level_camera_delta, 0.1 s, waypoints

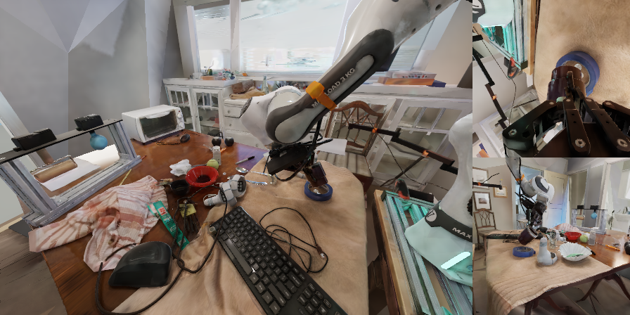R 266 351 494, 71 70 5, -69 67 26, 9. Camera 498, -1 51 86, 100 2 0

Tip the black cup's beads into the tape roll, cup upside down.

R513492499490480502491
